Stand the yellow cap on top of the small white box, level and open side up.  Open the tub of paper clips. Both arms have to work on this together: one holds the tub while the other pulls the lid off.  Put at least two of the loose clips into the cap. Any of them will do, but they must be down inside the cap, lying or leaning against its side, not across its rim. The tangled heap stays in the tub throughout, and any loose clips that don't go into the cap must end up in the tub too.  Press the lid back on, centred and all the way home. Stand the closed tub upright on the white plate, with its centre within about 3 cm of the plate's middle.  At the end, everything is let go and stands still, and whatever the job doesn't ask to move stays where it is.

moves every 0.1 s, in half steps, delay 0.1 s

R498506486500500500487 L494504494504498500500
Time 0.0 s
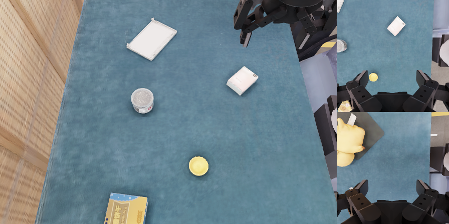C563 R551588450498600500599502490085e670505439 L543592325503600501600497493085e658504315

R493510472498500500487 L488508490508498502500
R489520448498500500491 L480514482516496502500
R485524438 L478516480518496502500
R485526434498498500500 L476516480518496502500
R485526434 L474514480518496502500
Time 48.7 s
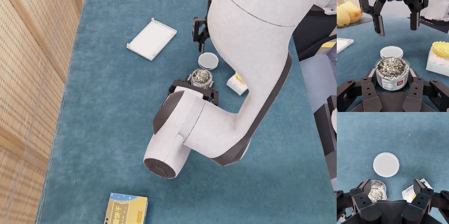C563 R531650371502598478600500507075e593508434 L522662354533537586593500464053e555534320

R492516506
R498518504
R496524504
R494522506
R494516502
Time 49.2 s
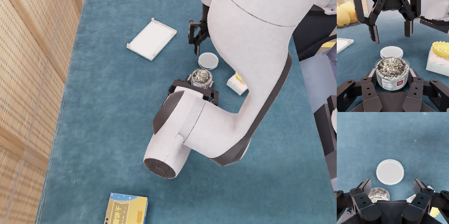C563 R529655372502598479600499506075e589510434 L522662354533537586593500464053e555534320

R496514502
R496516502
R496514504
R498510502
R498504500
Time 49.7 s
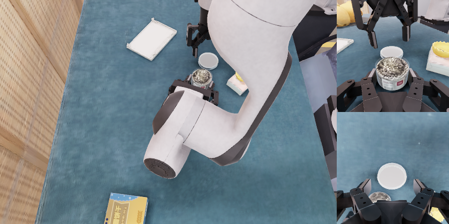C563 R528657373502598479600500506075e586512434 L522662354533537586593500464053e555534320

hold
hold
R500504502
R502504502
hold
hold
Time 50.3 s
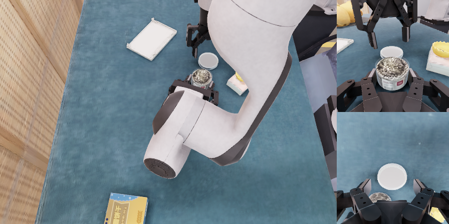C563 R528658373502598479600500506075e586512434 L522662354533537586593500464053e555534320

hold
hold
R500510500
R500520498
R500524498
R498520498
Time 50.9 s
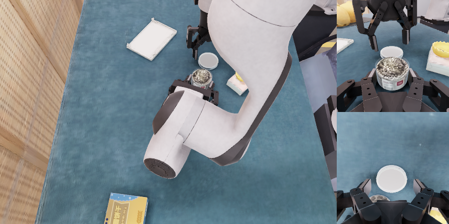C563 R529660373502598479600500506075e584514434 L522662354533537586593500464053e555534320

R496510500
R498506500
R498504498500500500460
R500502500500500500460
R498500500500500500460
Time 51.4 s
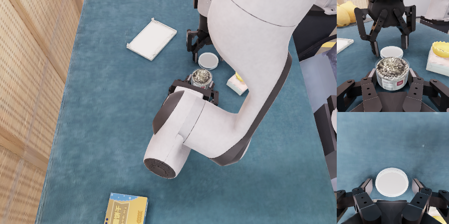C563 R528663373502598479600500506067e583515433 L522662354533537586593500464053e555534320

R500500500500500500460
R500468500500500500460
R500438500500498500460
R496430486502510500460
R493450472502520498490
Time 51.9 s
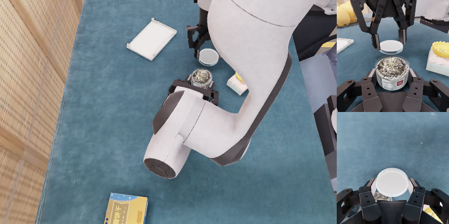C563 R527655373501598479600500505056e586512433 L522662354533537586593500464053e555534320

R489486448500530498490
R483498444498534500490
R477500446500534502490
R483500452500530500490
R485500466502522500490
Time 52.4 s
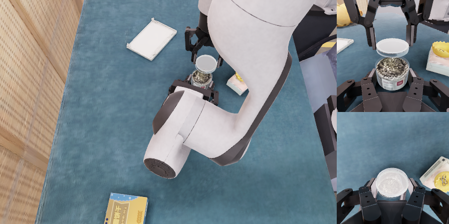C563 R524651360495598480597500477056e589512427 L522662354533537586593500464053e555534320

R488508478500516500490
R492516484500512500490
R494516484500510500490
R494508488
R498508496
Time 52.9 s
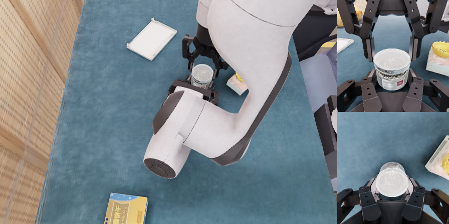C563 R522654355493598481594500465056e587514422 L522662354534537586593500464053e555534320

R500510500
R500514500
R500516500
R500518500
R500512500
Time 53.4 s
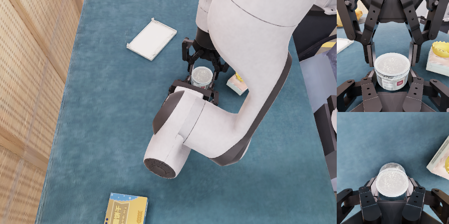C563 R522656354493598481593500464057e586515421 L522662354534537586593500464053e555534320

R500512500
R500512500
R500512500
R500512500
R500512500
R500512500
R500512500
R500512500
R500512500
R500508500 L502500500500500500532
R500504500 L502500500500500500532
R500502500 L502498500500500500532
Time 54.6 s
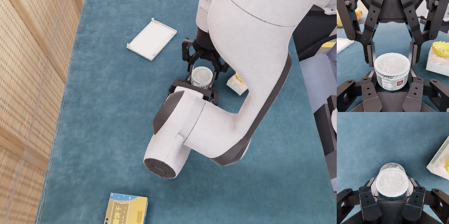C563 R522656354492598481593500464057e586515421 L522663354534537586593500464057e555534320

R500500500 L498496500500498502524
R500480504 L488488482500498502516
R500460508 L481480462502498500507
R486454524 L477468448
R475464536 L479464448
